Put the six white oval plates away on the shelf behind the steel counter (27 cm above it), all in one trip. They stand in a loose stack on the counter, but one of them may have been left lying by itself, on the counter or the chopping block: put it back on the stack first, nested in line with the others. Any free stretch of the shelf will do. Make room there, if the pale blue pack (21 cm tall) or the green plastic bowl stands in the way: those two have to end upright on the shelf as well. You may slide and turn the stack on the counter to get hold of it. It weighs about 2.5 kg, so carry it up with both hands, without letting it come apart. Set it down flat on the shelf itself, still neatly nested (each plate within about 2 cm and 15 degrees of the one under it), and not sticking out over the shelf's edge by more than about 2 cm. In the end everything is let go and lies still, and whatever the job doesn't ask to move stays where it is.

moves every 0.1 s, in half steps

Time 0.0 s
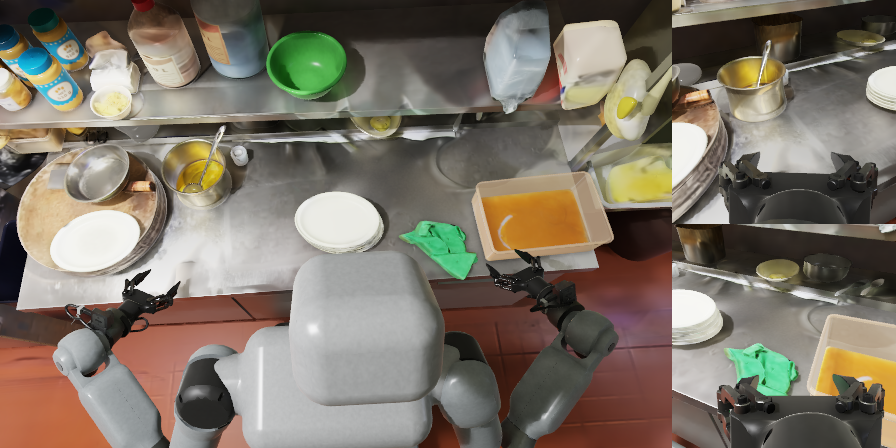C568 R607794344466559573590500543090e580774216 L384792330526556578594502467089e415770206

L488504501504504508500
L476506501509508518500
L462510502511510529489e487478481
L454512504512510535489e485474477
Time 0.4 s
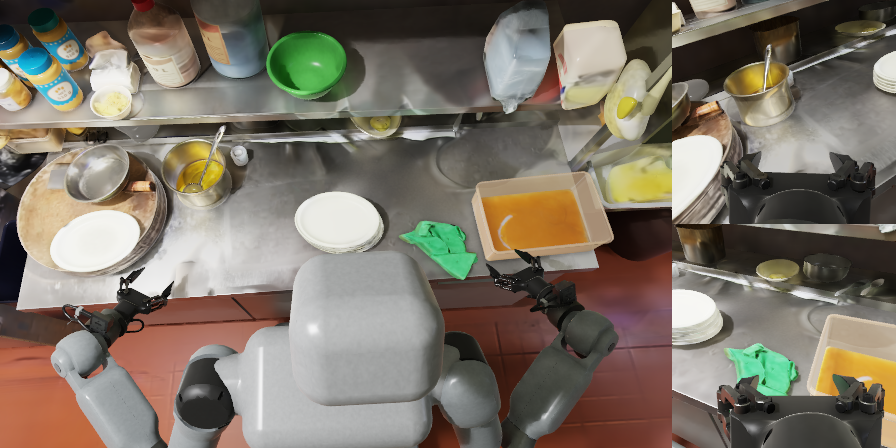C568 R607794344466559573590500543090e580774216 L378793331522554581590521462083e414769204

L450514503510512541482
L444516507510510545488
L441510513510508549483
L441508515508508548489
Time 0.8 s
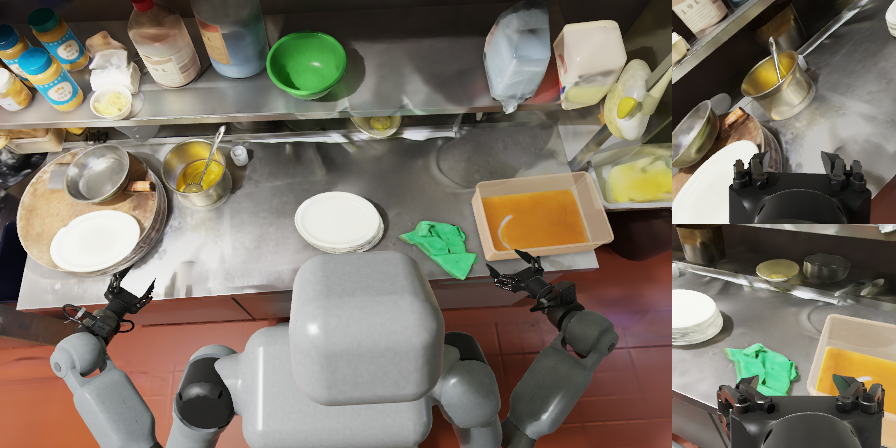C568 R607794344466559573590500543090e580774216 L365795333509554584574552459063e412767203

L439506515504508548483
L433506515501506550488
L427508510502508548484
L424510506500512546490
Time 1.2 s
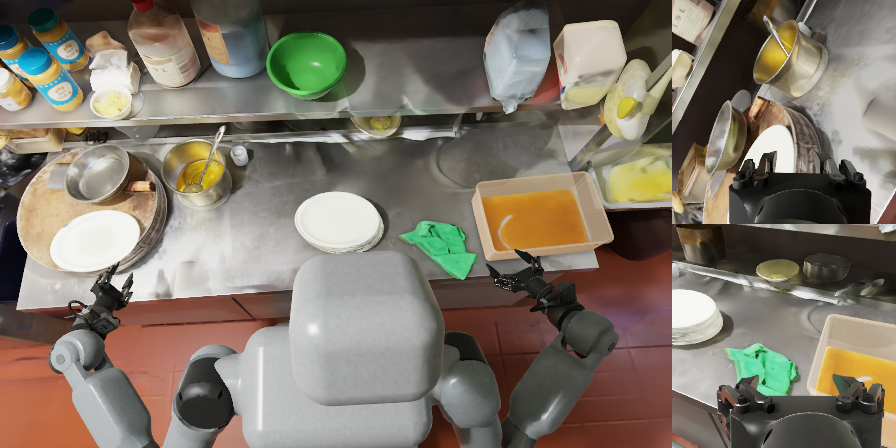C568 R607794344466559573590500543090e580774216 L349795336494552585548576456045e409766204

L412516497500514544490
L408518489502518542494
L409524477504520532500
L409524471507520526500
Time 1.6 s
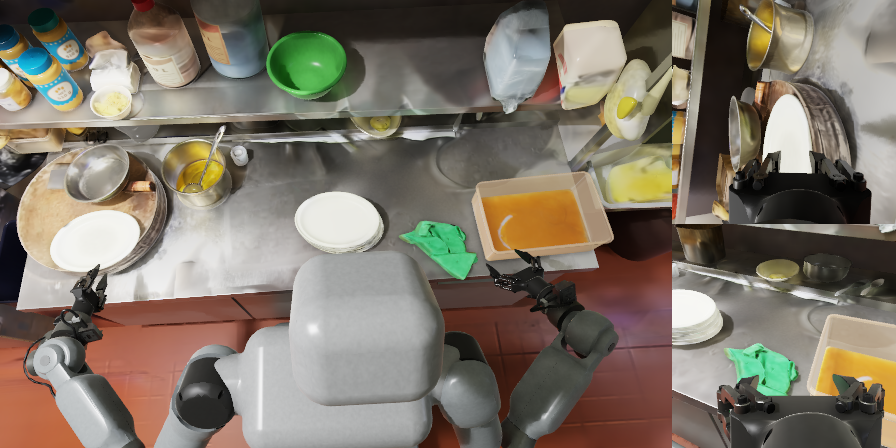C568 R607794344466559573590500543090e580774216 L332798335493547588517587454037e403763205

L418526468505516518500e450460497
L431522470505516512500e444450495
L451524471501514510500
L463524474502508504500
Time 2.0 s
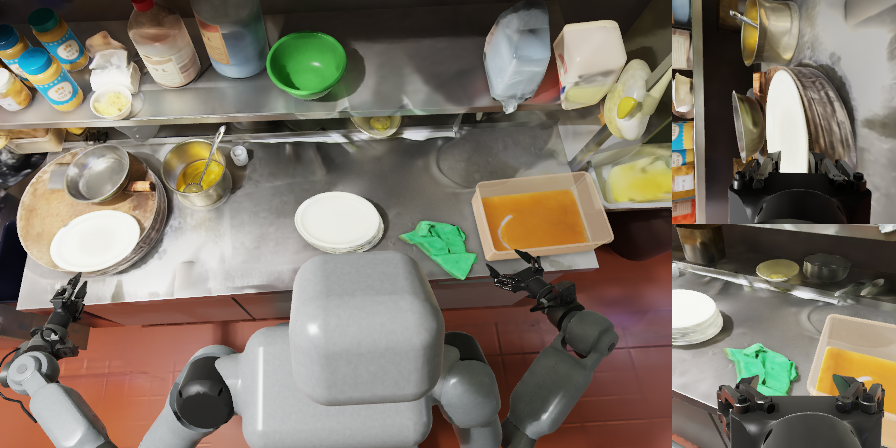C568 R607794344466559573590500543090e580774216 L320799331499542591503591458037e394755205

L483518485e461440486
L493516490e478466493
L500510494
L500502498
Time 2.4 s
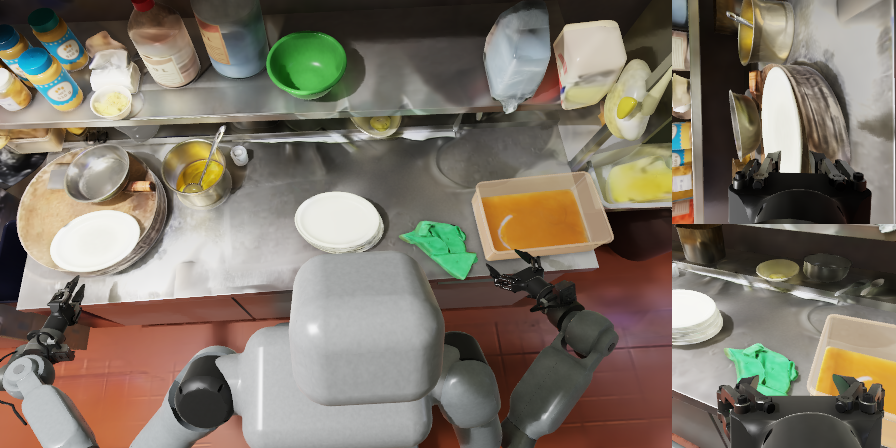C568 R607794344466559573590500543090e580774216 L318801329500542591502591458037e389749204

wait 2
L499512512
L499522526
L498528540e463478524
L496530548e455466528
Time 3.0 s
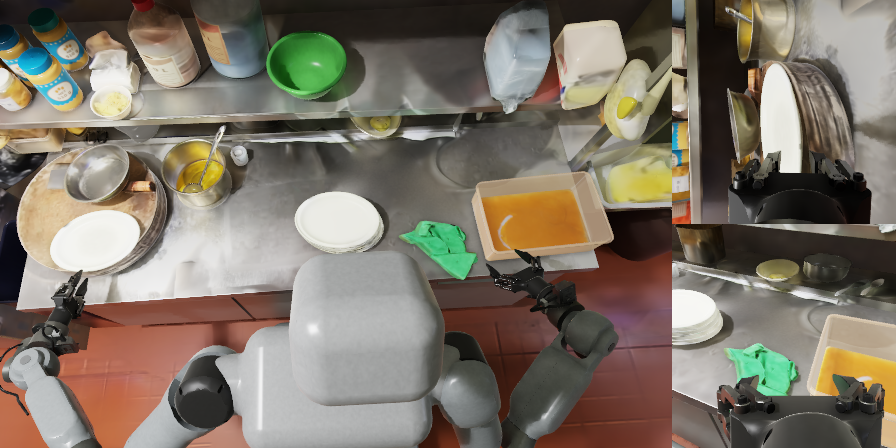C568 R607794344466559573590500543090e580774216 L318805335499542591502591458037e385747207

L500530542
L500524538
L498510538e469476526
L498504538e465466524
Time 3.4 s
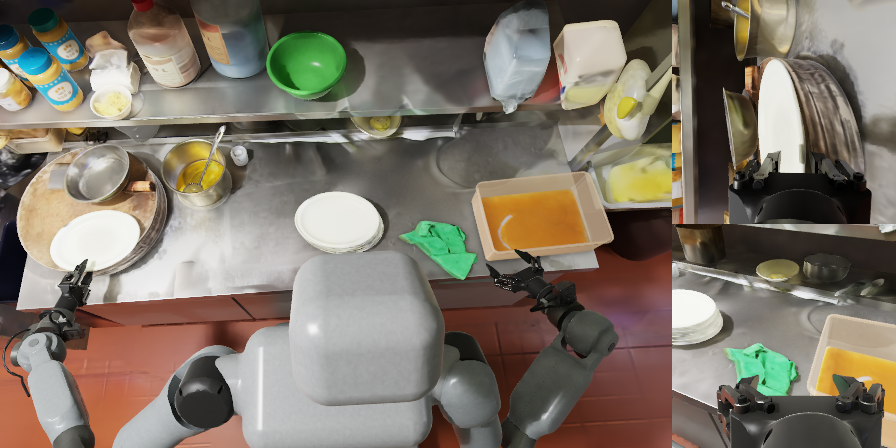C568 R607794344466559573590500543090e580774216 L318808344499542591502591458037e379744213

L501508524498502502491
L501510516500502500491
L500508508500500500479
L500506502500500500483e484474505
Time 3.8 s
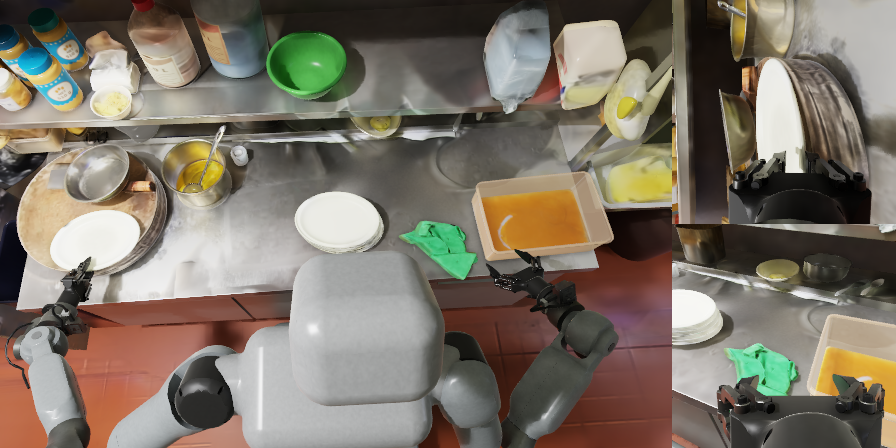C568 R607794344466559573590500543090e580774216 L318810347500542591502591458020e376742216

L500504500500500500482e482468503
L500504500500500500490
L500496500500500500490
L498490500500500500492e490478499
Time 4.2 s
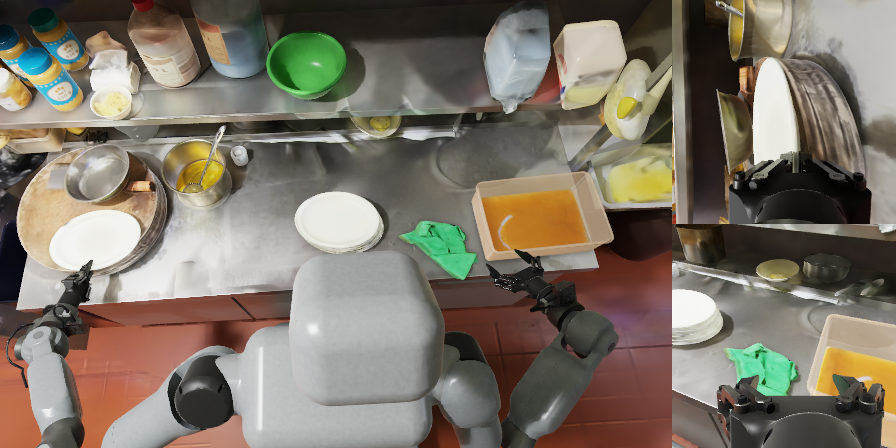C568 R607794344466559573590500543090e580774216 L318811346500543590502590457009e374738216

L498470502502500500492e490468495
L500456504502500500492
L502442508
L501438512
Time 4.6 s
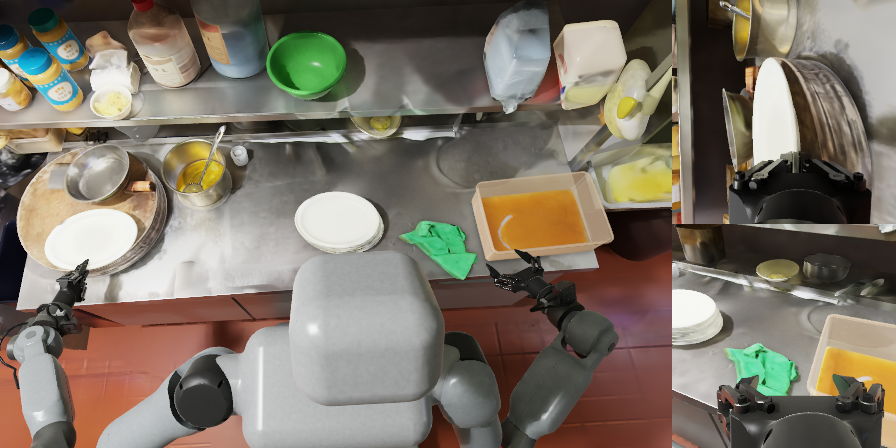C568 R607794344466559573590500543090e580774216 L318805345500544590502590456009e373733214

L501456510
L500478506e496486498
L500488504e496488502
L500488506
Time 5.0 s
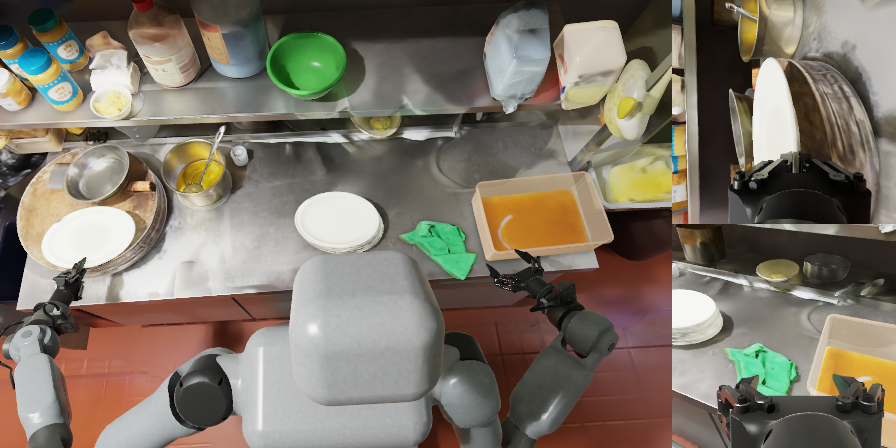C568 R607794344466559573590500543090e580774216 L318802345500544590502590456009e372731213

L500488508
L499486510
L500488508
L500492506
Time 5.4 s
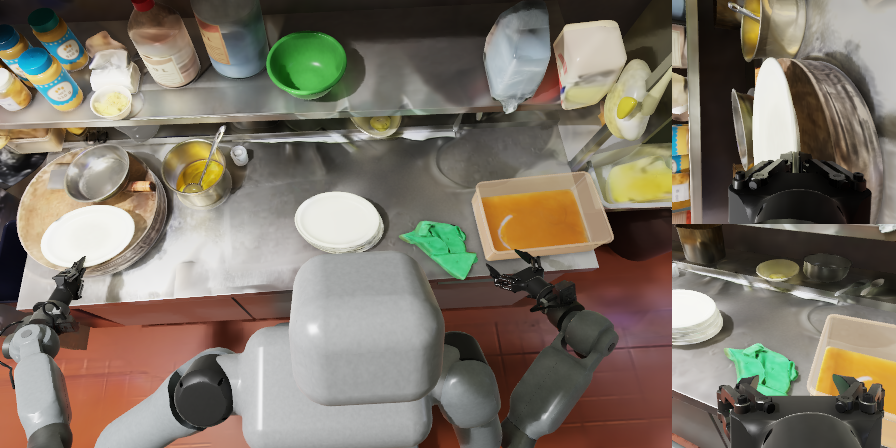C568 R607794344466559573590500543090e580774216 L318801346500543590502590457009e372731213

L500496504
hold
hold
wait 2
L524502497
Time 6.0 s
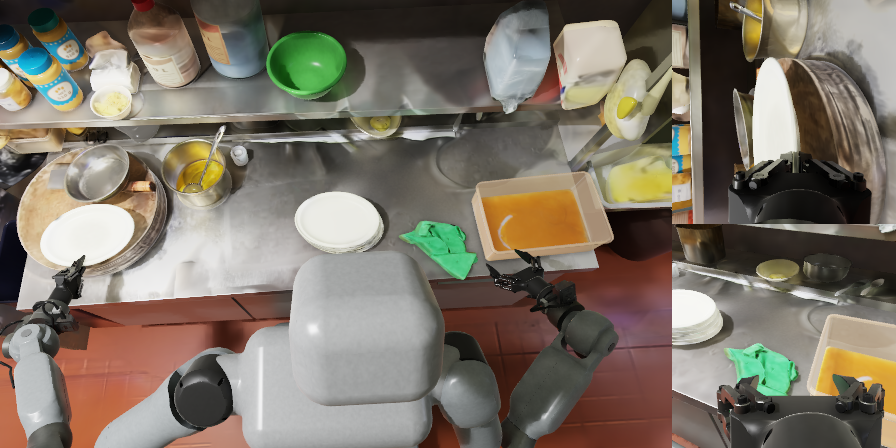C568 R607794344466559573590500543090e580774216 L318800346500542591502591458009e373731213

L546504494
L579508490
L593510489
L613508492
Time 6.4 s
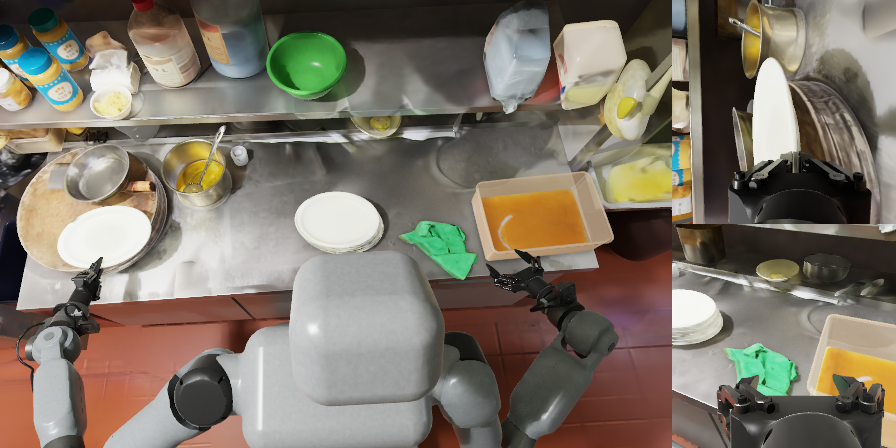C568 R607794344466559573590500543090e580774216 L332802345499542591502591458009e378732206

L622508494
L630508497
L630508499
L628508503498506498492
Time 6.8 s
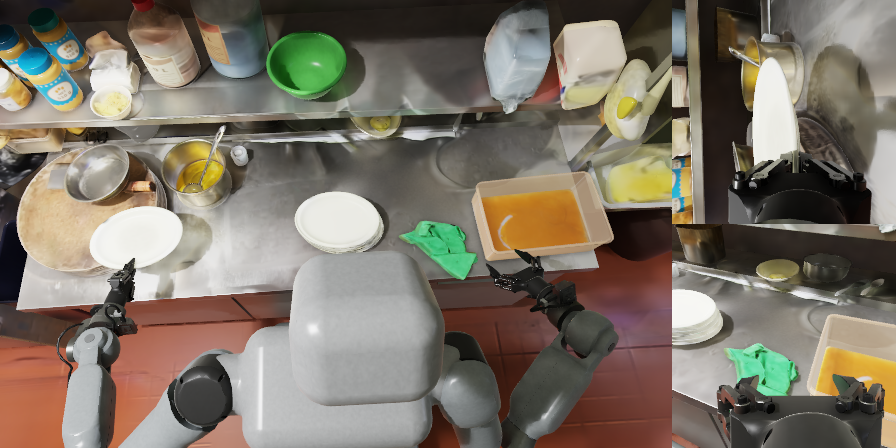C568 R607794344466559573590500543090e580774216 L356802345499542591502591458009e384733199

L630508505498508498492
L628506509498508500492
L628506509498508498492
L628502513500510498492
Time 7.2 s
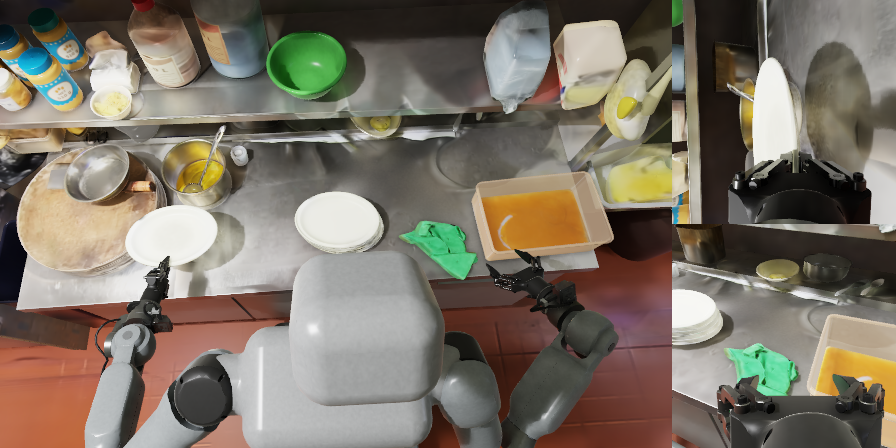C568 R607794344466559573590500543090e580774216 L379803347503543590500590457009e386734197

L627502517500512498492
L625502518498512498492
L625500522498512500492e495532522
L627498525500512500492e494538530
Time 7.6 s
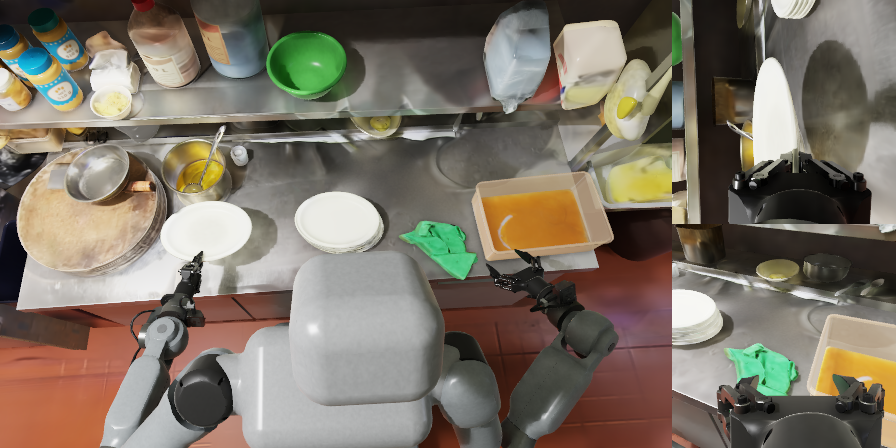C568 R607794344466559573590500543090e580774216 L403804351509544589497590456009e385739201

L627498525500512498492
L625500524500514498492
L625498526500514498492
L623500526500514500492
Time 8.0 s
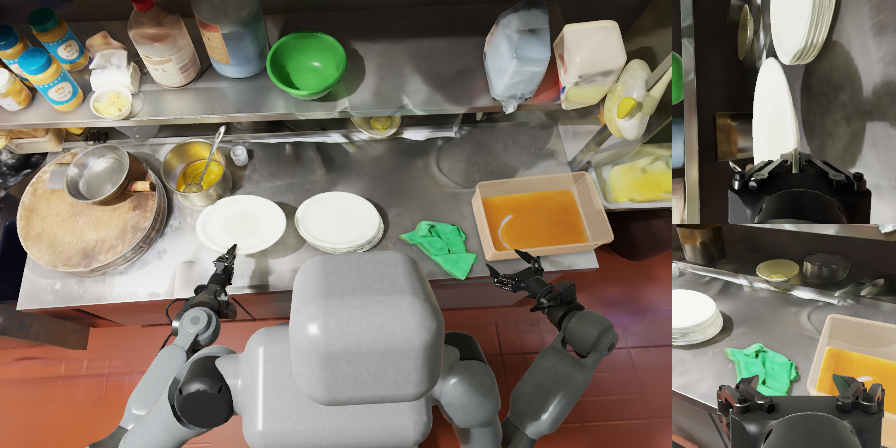C568 R607794344466559573590500543090e580774216 L426804357516544588494590456009e383748211

L625498528500516500492
L623500528500514498492
L623500526500512498492
L625504524500512498492
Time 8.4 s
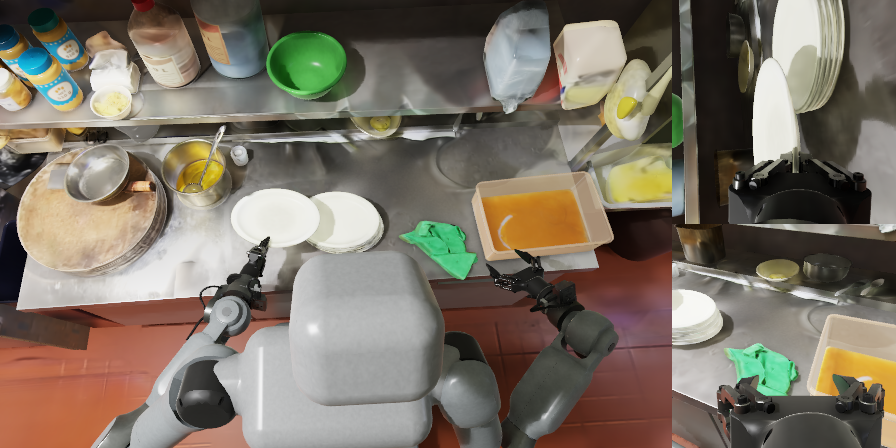C568 R607794344466559573590500543090e580774216 L450805362524544586490590457009e387762223

L623506524500512500492
L621510520498512500492
L621510518498510500492
L611516516500508500492
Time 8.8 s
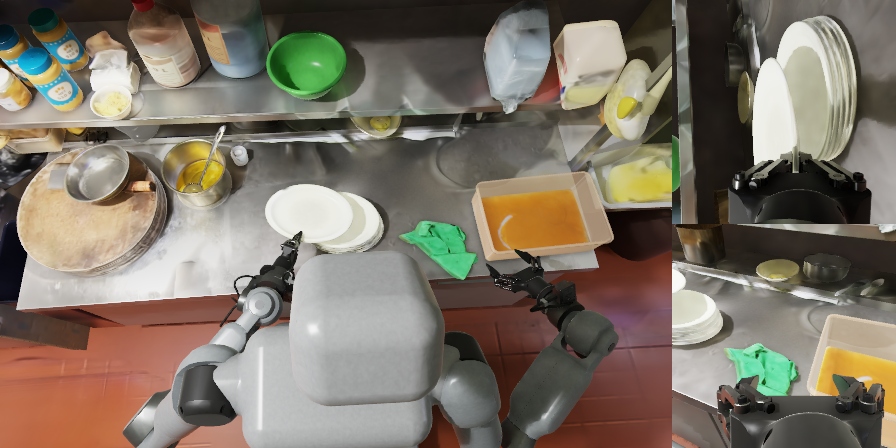C568 R607794344466559573590500543090e580774216 L473806367530545584486589457009e398776234

L604520511500508498492
L580532506498506500492
L562536503e552528509
L534540500e536516498
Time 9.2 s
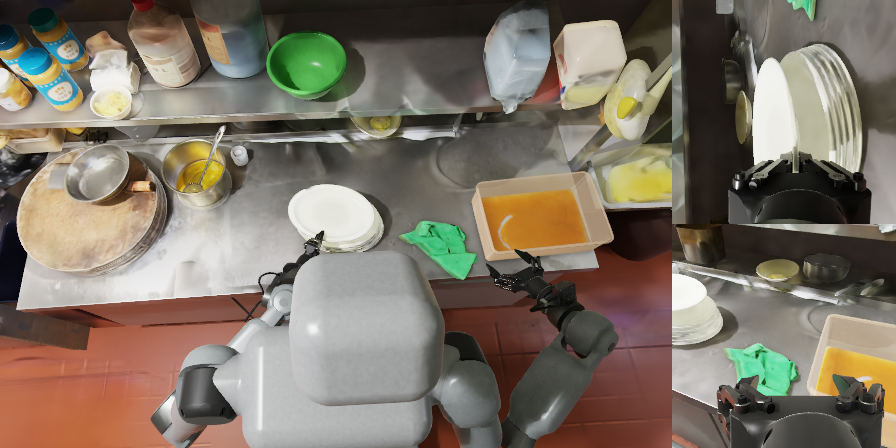C568 R607794344466559573590500543090e580774216 L487812369532545583485589457009e408783238

L522540497
L508536496
L508528496
L508518496500502500507
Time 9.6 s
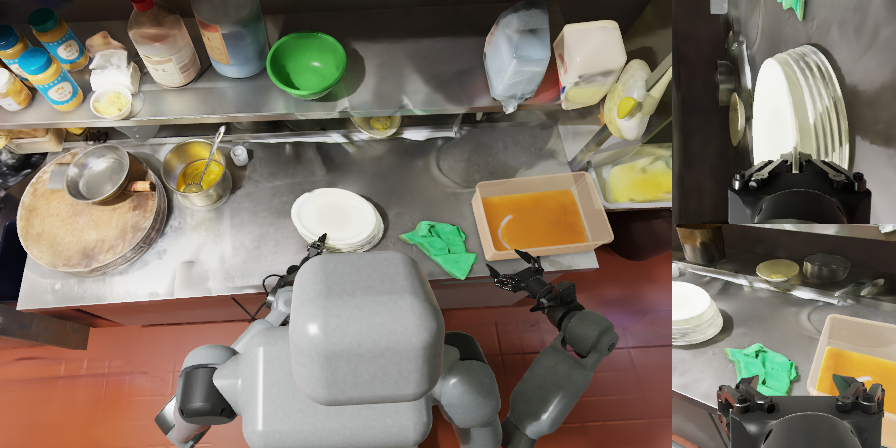C568 R607794344466559573590500543090e580774216 L488818369532545583485589457009e410784238

L508512494
L508506494500502500514
L508506494
L508506494498502500506
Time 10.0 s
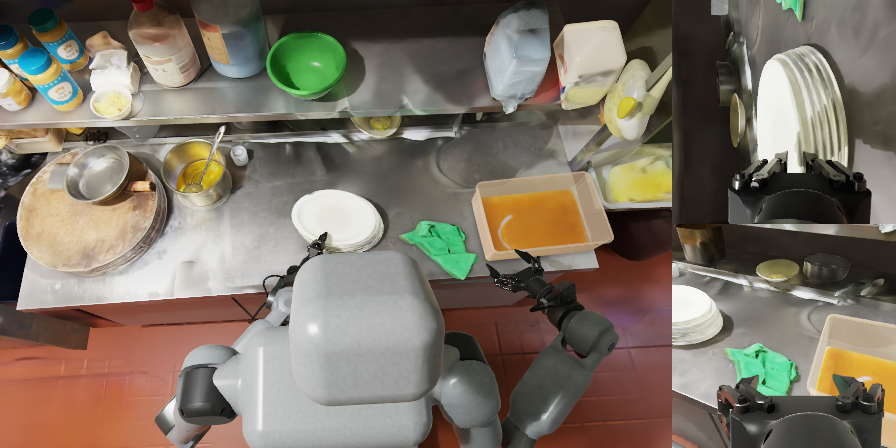C568 R607794344466559573590500543090e580774216 L488818369533545583485589458020e410783238

L506506494
L506506494
L504504496
L504504496
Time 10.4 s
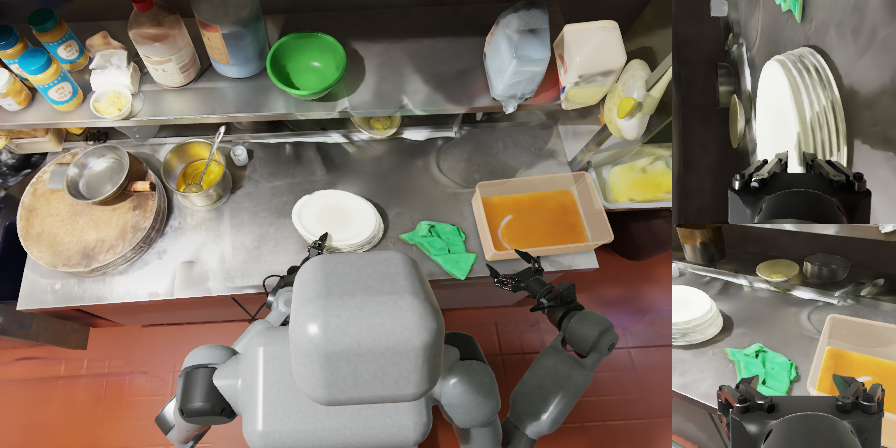C568 R607794344466559573590500543090e580774216 L488819369533545583485589458019e410784238

L504504496
L504502498
hold
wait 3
R485504519502492494500 L497500490
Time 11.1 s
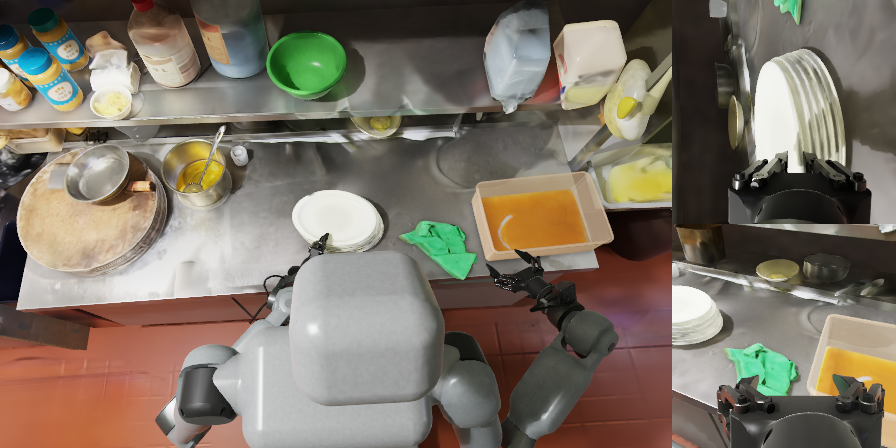C568 R607794344466559573590499543090e581774216 L489819368533545583485589457019e410783237

R470506537503486486500 L493498482
R453510554505478478500e548478500 L487496471500504500500
R441510561509472474500e558470501 L484496467
R427522556508466470500 L474498463500506500506
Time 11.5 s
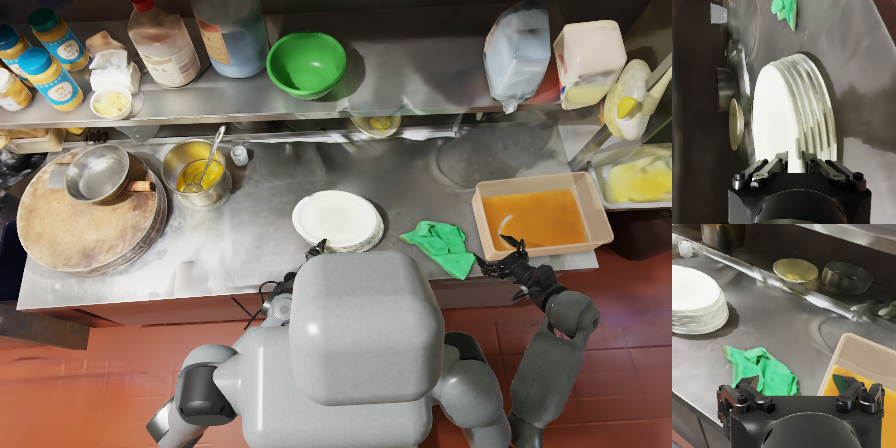C568 R599796355464561571581483556090e588772218 L487818363536545582484589458019e405780233

R421526558510466466500 L470498458502508500506
R415526552514464467500 L456502466504510500517
R414528544516464469500 L451504473504512498513
R416532532516466469500 L438508491506508498525
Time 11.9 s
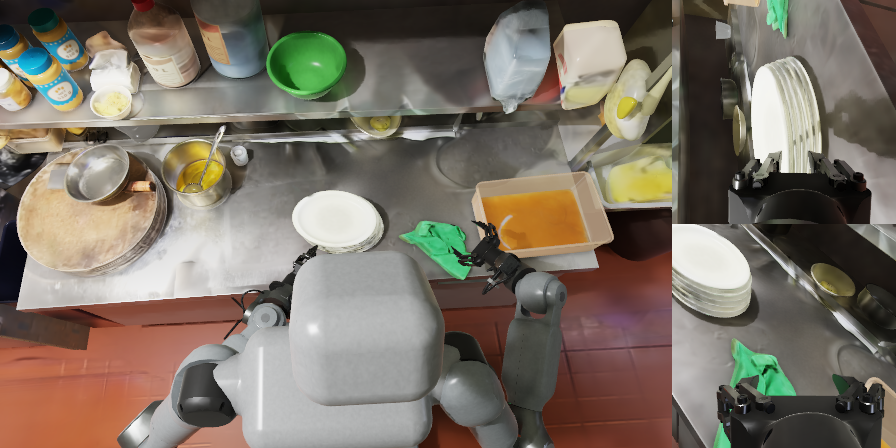C568 R583802365463563568559459570090e593771221 L479818357543541580482591463038e395771228

R415532524518466469500 L436510503508506496519
R413534514520466471500 L439516513506504496529
R413536508521468473500 L443520521504502498520
R414538502523468475500 L459518528504500498524
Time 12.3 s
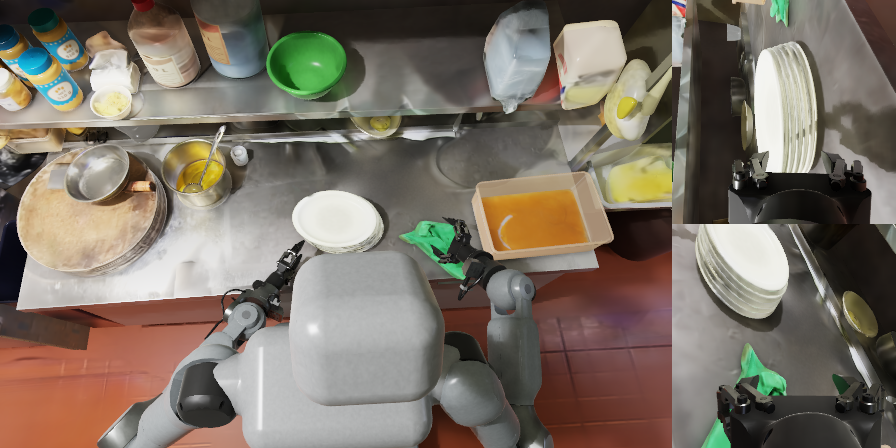C568 R567807370461560570530437572090e594770221 L470819360547536581485593468070e388766227

R414540498525468475500 L466518530504498498515
R418542492527470477500 L481514527504498498515
R418540490527472479500 L489514521502498500509
R427538488527476483500 L495510514502498500506
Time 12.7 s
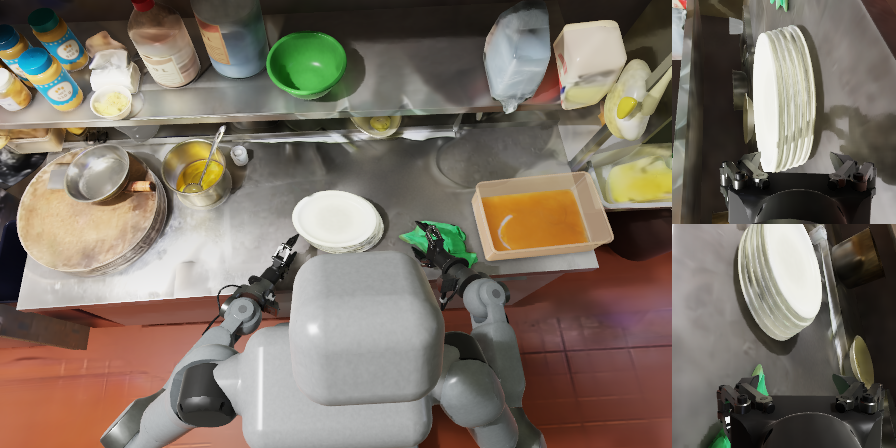C568 R551813370456552573503419559090e592770219 L467822365546533582486594470088e389768229

R430534490529478485500 L502506508
R438534491527480487500 L502506502
R442530491523482489500
R454524494520486491500 L498502500
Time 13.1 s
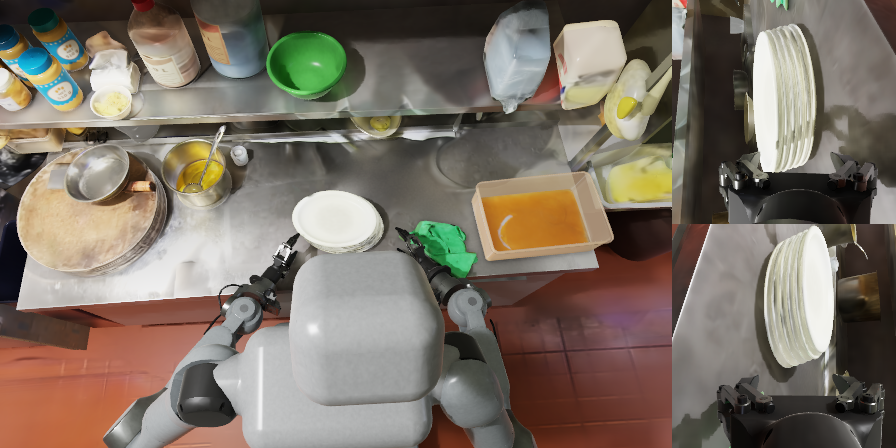C568 R539817369450542576487410541090e589771217 L467822365546533582486595471089e390768230

R460516496518488495500
R468514496514492497500e510498507
R474512497512494497500e512498507
R484510495506494496500
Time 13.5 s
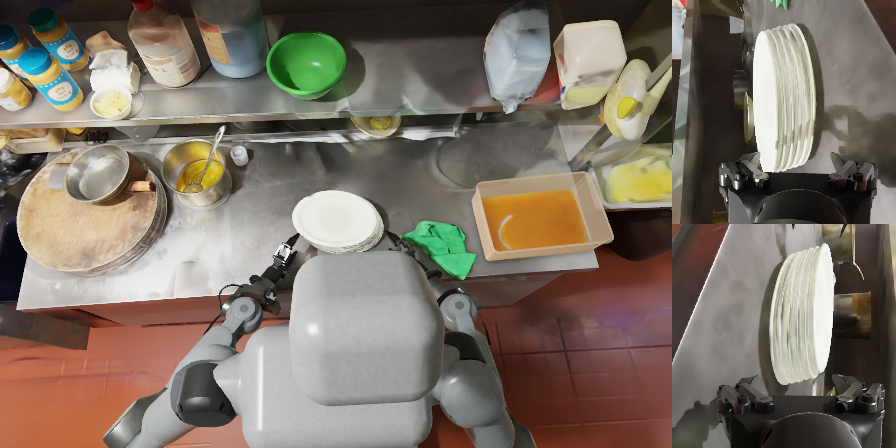C568 R533819368447535577483407531090e589771218 L467822365546533583486595471089e390768230

R496506498
hold
hold
hold
R491502512 L505504514
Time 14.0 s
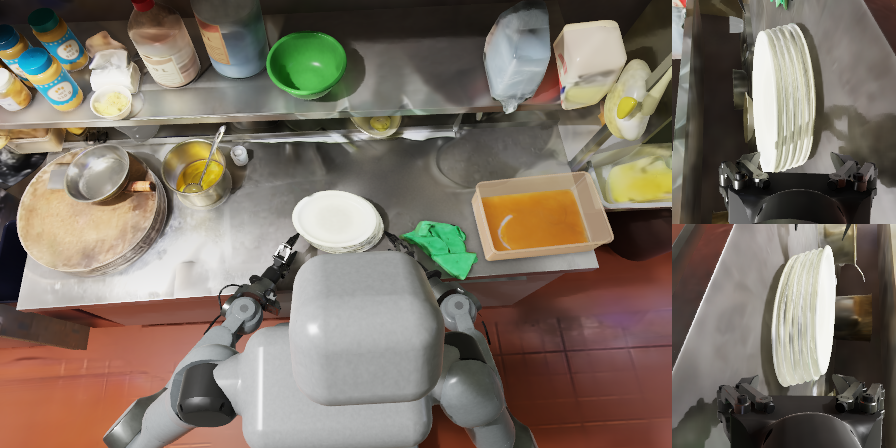C568 R533819368447535577482407531090e590772219 L467822366546533582486594470089e390769230

R483506523 L513508529500502500500
R474508535500498500500 L520510545
R470508541 L523512553500504500500
R470504543502498500500 L525510549
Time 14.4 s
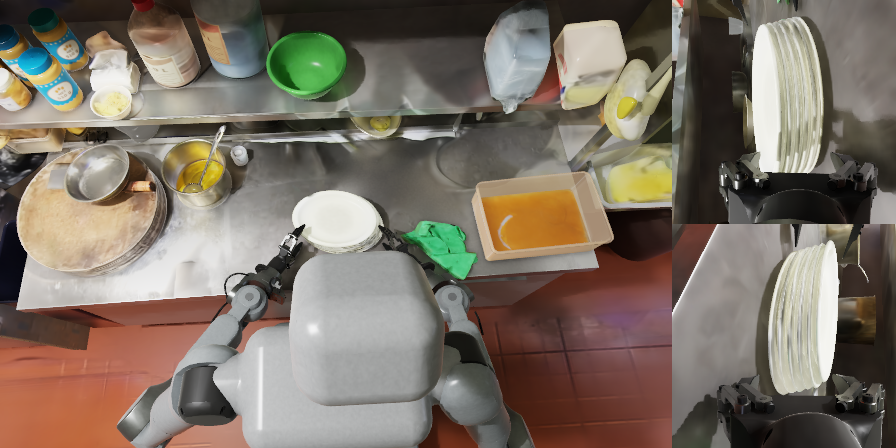C568 R528821374446536576481407530090e588776225 L471824374548533582485595471089e394774237

R472502539 L520508545
R476504533 L518508533
R481504527e469524522 L515506527
R487506517500500502488e469518512 L509508514500500500488
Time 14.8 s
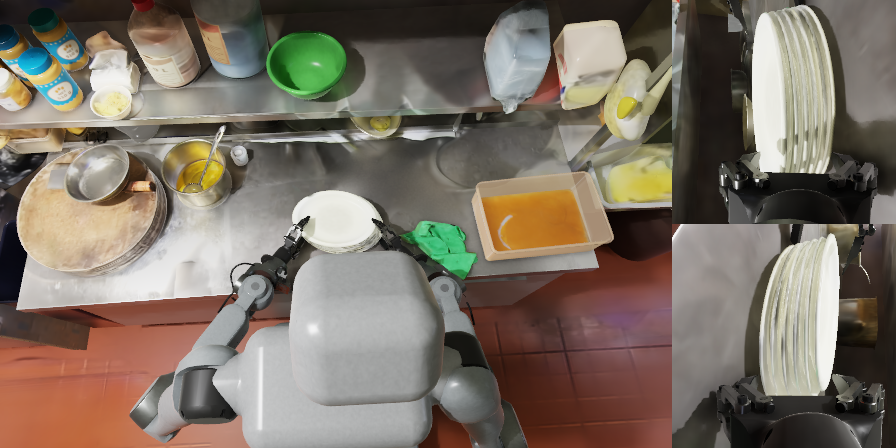C568 R523822380445535576480406529089e585780230 L475825381548533582485595471087e398778242

R493506510500500502488 L506510506500500500488
R500508504498502500479 L500512500500500500480
R502508500500502500485 L500510498500500500486
R502508498500500502476 L500510498500500500477
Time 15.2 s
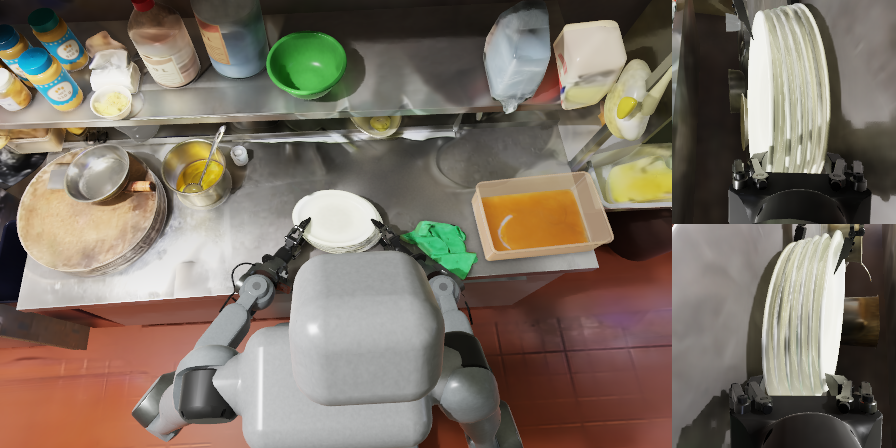C568 R523823381445535576481406529072e583781231 L475827381548533582485594471065e398779243

R500506498500500502480 L500506498500500500484
R500506498498500500466 L502502498500500500474
R500504498498500500465 L502500498500500500477
R500496498498500500460 L502492498500500500471
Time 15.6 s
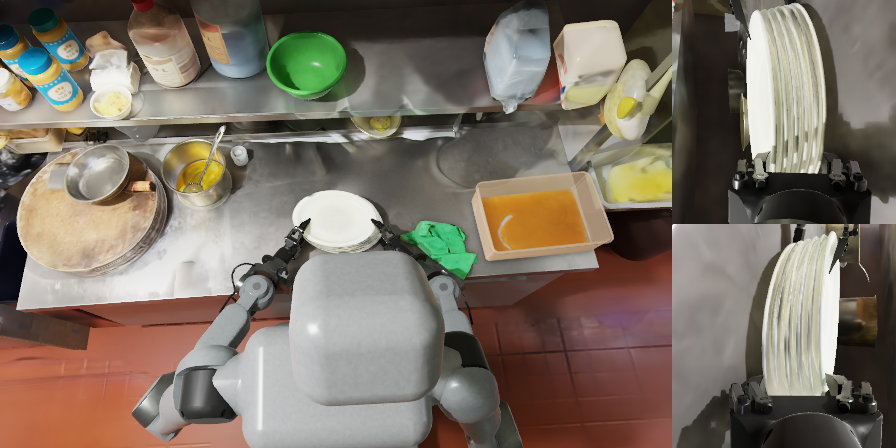C568 R523823381445535576481406529072e583781231 L474827381548533582484594471060e398778243

R500490498498500500460 L502484498500500498471
R500478498500500500460 L502472498500500498471
R500468498 L502462500
R500464500 L504456504
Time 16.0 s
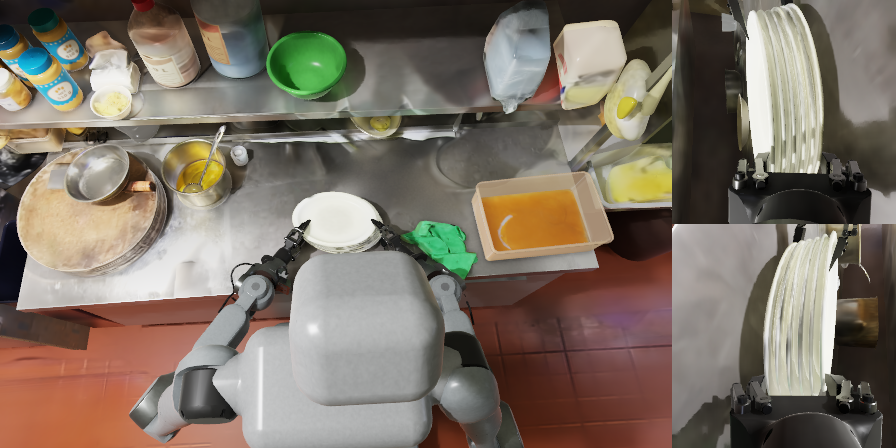C568 R523821380445537575480407531070e583781230 L474826379547536581484593468058e397778242

R500464504502502502461 L504454508506500498490
R500472506502500502463 L503460510506500496490
R500474508504500502463 L503462512508500496490
R499476510506500502463 L503462514508500496490
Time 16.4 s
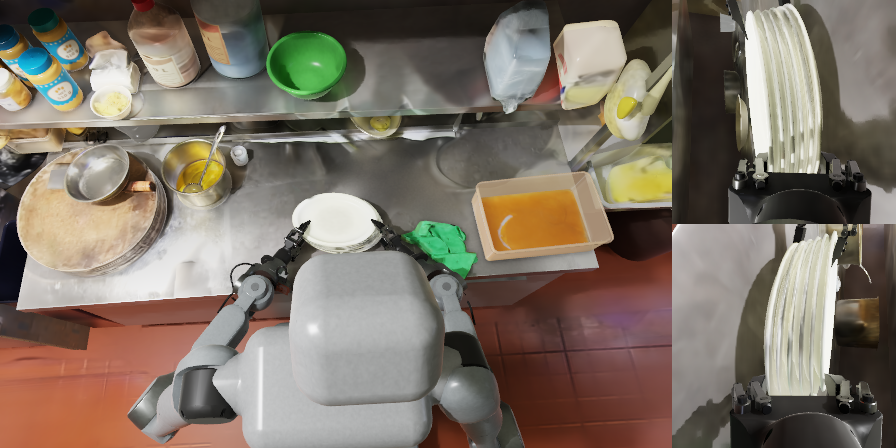C568 R523820379445538574480408532069e584780230 L474826379547537580483593467058e397777242

R499476510506502502490 L503462514508500496490
R499476510506502502490 L503462514508500496490
R500476508 L503462514508500496490
R500480508 L503468514508500496490
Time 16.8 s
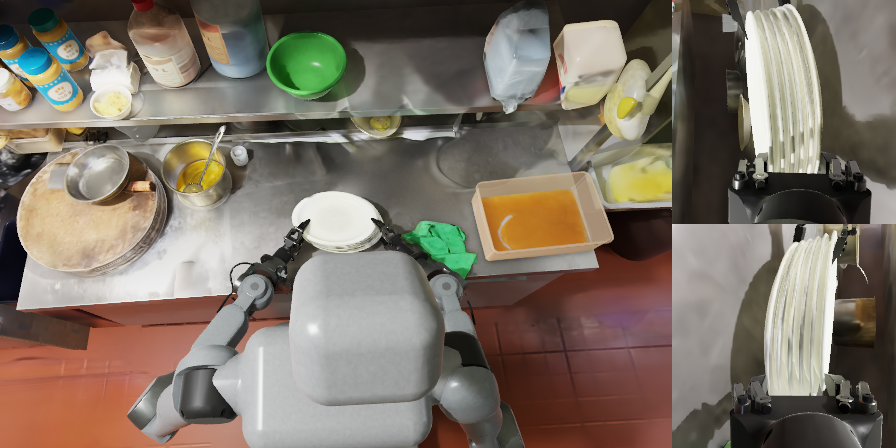C568 R523818380445537575480407531068e584780230 L474824379547536581484593468058e397777242

R500488506 L503476510506500496490
R498494502 L504482508
L504486506
L504488504
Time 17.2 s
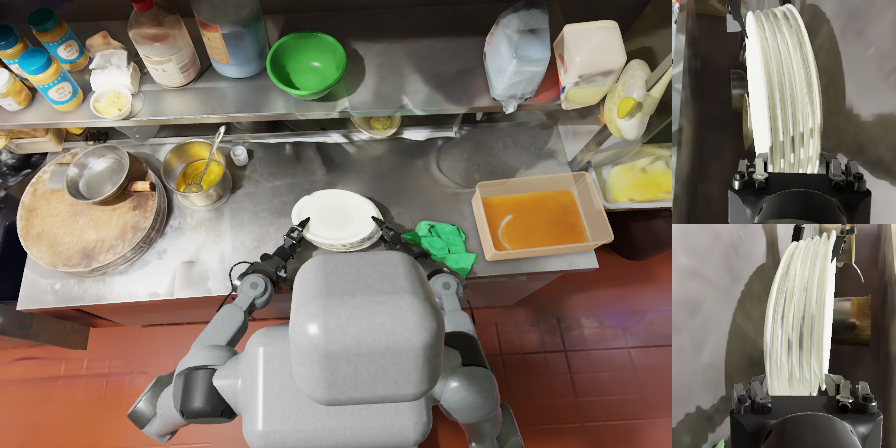C568 R524817381446535576481407530068e583780230 L474822380547534581484594470058e397777242

L504492502
L502494502
L502494502
L502496502
L502496500
L502496500
R500482504 L504476508
R501462510498502500490 L503458516500504500490
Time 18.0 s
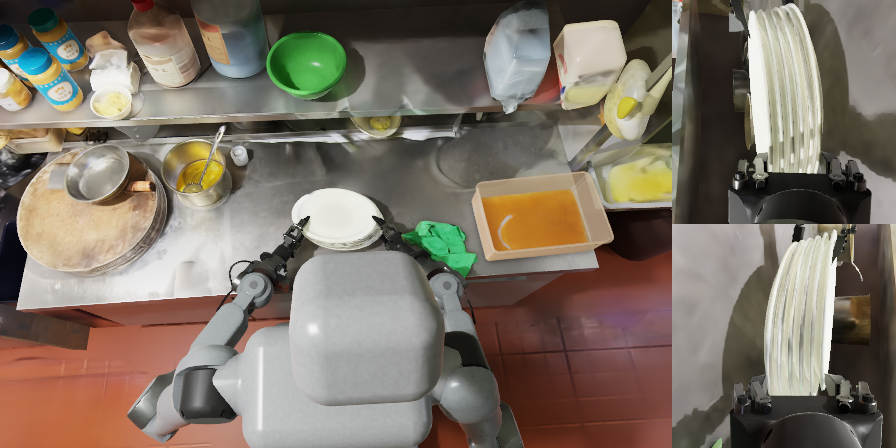C568 R524815381446536576481407531068e583781230 L474820381548534581485594470058e396777243

R501438516500504500490 L505434526502506500490
R499426518502506500490 L502424530502506502490
R499412522502506500490 L502412536500508502490
R497400524502506500490 L502400540500508500490
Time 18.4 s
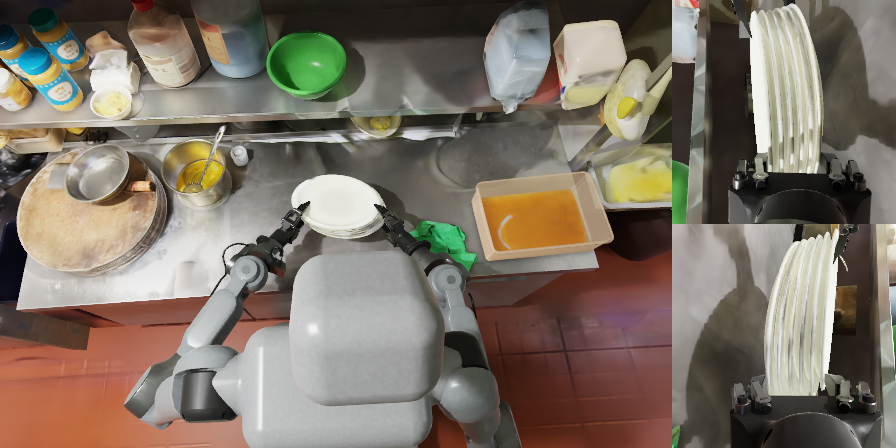C568 R525801385450537578483407533068e582782232 L475805387552534578483594470059e394776250

R497388528504506500490 L502388544504508500490
R496384530502508500490 L502386546504508500490
R496384530502508500490 L502388546502510500490
R496382530504506500490 L502388546502510502490
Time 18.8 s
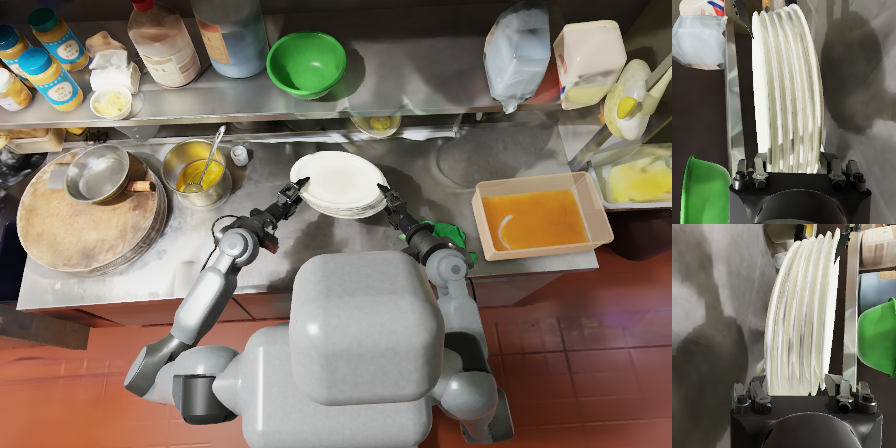C568 R526780391455537581485407534068e581785242 L476783396557534575482594472059e393775263

R496382530504506500490 L502388546502508502490e508494581
R496382530504506498490 L502390546500508500490e514492583
R494380530504506498490 L502390548500508500490
R494380530504506498490 L499390550500508500490
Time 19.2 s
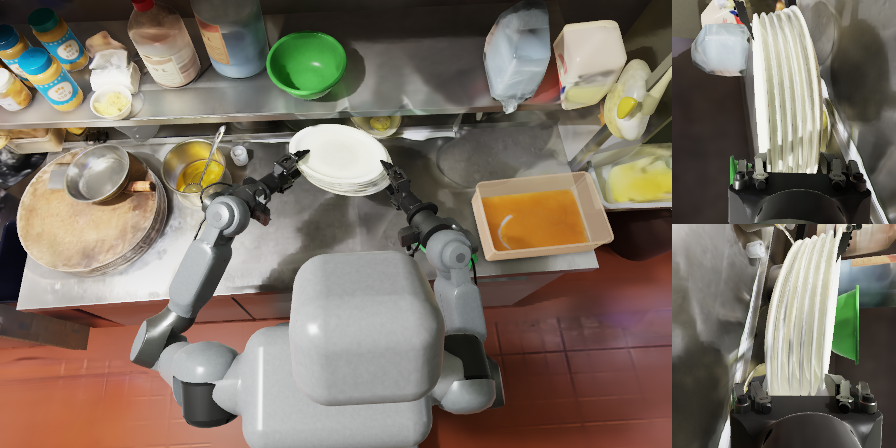C568 R527758396460537584488407535068e579788260 L478761405561534571479594473060e394772280

R494382530504506498490 L501394550500506498490
R494382532504506498490 L501396550500506498490
R504394536 L511410553
R516404541504502500490e538456610 L521420553500504498490
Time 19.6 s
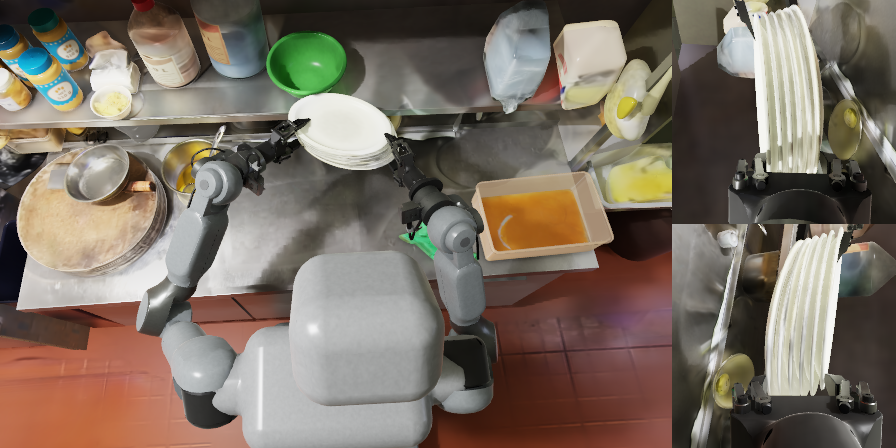C568 R528737403464536586489407535068e580785284 L480739414564532569478595476060e398766298

R534428548e558450583 L539444554
R547444553502498496490 L549460555494500500490
R557466553502496496490 L558484549494496500490
R558480549502494498490e559460515 L558498543e558492549
